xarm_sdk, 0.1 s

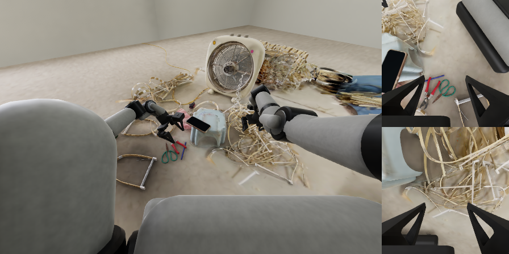R 592 -285 186, 8 0 -100, 3 -100 0, 89. L 501 126 240, -28 -55 -79, -89 45 0, 89. Base. Camera 65 60 745, 70 0 -72, 0 -100 0
right.set_servo_cartesian([591.9, -284.7, 186.0, -180.0, -4.4, 1.6])
right.set_gripper_position(840)
left.set_servo_cartesian([501.5, 126.3, 240.0, 179.7, -37.8, -116.5])
left.set_gripper_position(842)
base.move(0.0, 0.0, 0.0)

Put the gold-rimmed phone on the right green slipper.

right.set_servo_cartesian([592.1, -284.6, 186.2, -180.1, -4.5, 1.6])
left.set_servo_cartesian([501.3, 126.2, 239.9, 179.6, -37.8, -116.5])
base.move(8.7, 3.3, -0.8)
